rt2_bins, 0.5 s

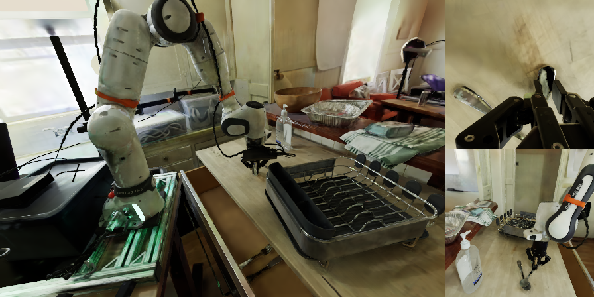R 469 191 14, 3 17 -98, -99 14 0, 18. Camera 286 -556 514, 5 90 -43, 99 -10 -11

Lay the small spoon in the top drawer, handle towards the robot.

0 128 128 151 128 128 128 255
